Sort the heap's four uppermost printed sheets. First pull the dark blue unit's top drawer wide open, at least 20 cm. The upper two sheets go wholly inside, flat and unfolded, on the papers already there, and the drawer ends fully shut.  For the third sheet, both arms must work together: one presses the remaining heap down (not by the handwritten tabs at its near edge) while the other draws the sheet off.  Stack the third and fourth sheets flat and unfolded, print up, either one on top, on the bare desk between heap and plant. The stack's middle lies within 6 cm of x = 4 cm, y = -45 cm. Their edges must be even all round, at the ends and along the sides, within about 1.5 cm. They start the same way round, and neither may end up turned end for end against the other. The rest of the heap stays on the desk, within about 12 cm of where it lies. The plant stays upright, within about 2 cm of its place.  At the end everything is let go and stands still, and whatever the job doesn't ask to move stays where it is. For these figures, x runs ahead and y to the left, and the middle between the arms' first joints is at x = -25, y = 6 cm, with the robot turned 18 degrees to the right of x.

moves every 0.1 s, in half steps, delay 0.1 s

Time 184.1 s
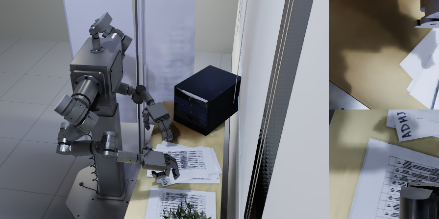C534 R490807567487595527410477537121e380775578 L489824669485599504582515444117e402778739

L491494504
L494492503500498500505
L494492503500498500505
L494492503
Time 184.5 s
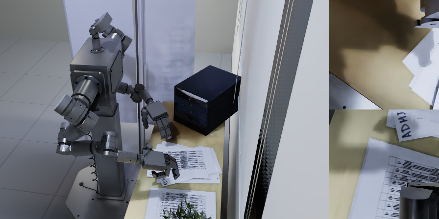C534 R490807567487595527410477537121e380775578 L488822670484599504582515445120e400777740

L495494504
L496494503
L496494503
L497496501
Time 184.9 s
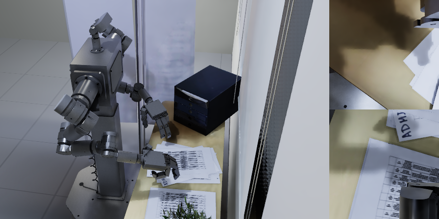C534 R490807567487595527410477537121e380775578 L487821671484599504582515445120e399777740

L497496501
L497496501
L497496501
L497496501
